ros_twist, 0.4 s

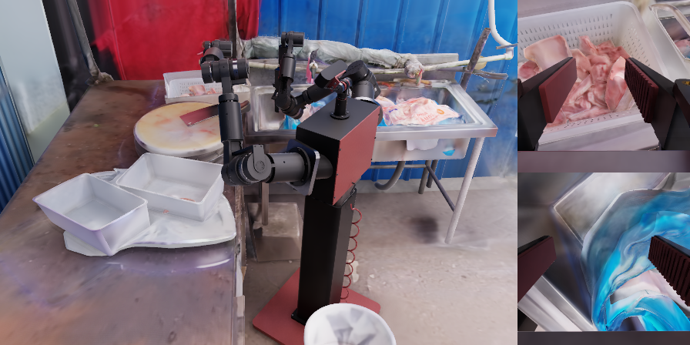R 443 -420 -30, -2 1 -100, 3 -100 -1, 86. L 648 -166 160, 43 -60 -67, -83 -55 -5, 49. Camera -680 1331 1002, 48 -67 -56, -81 -59 0

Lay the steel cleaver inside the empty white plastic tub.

right_twist: {linear: {x: 0.000, y: 0.000, z: 0.000}, angular: {x: 0.00, y: 0.00, z: 0.00}}
right_gripper: {position: 0.086}
left_twist: {linear: {x: -0.056, y: 0.124, z: 0.022}, angular: {x: 0.43, y: -0.11, z: -0.39}}
left_gripper: {position: 0.050}
